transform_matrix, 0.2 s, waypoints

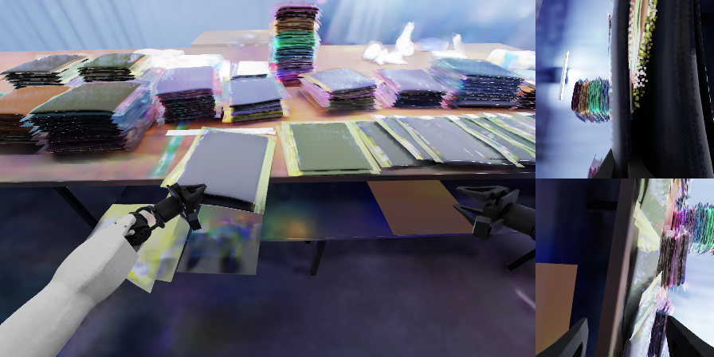R 551 -459 67, 85 40 -34, 31 15 94, 54. L 626 256 44, 71 -71 -1, 0 1 -100, 6. Base. Head 0 44. Camera 158 56 513, 73 1 -68, 0 -100 -2
right matrix: -0.429 0.311 0.848 0.551 0.903 0.148 0.403 -0.459 0.000 0.939 -0.344 0.067; gripper: 0.054
left matrix: -0.709 0.002 0.706 0.626 -0.706 0.009 -0.709 0.256 -0.008 -1.000 -0.005 0.044; gripper: 0.006
base: 0.000 0.000 0.000
head: 0.000 0.765

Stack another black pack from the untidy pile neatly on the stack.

right matrix: -0.418 0.309 0.854 0.552 0.908 0.153 0.389 -0.460 -0.011 0.939 -0.345 0.066
left matrix: -0.709 -0.001 0.706 0.626 -0.706 0.009 -0.709 0.256 -0.005 -1.000 -0.007 0.050; gripper: 0.018
base: 0.000 0.000 0.001
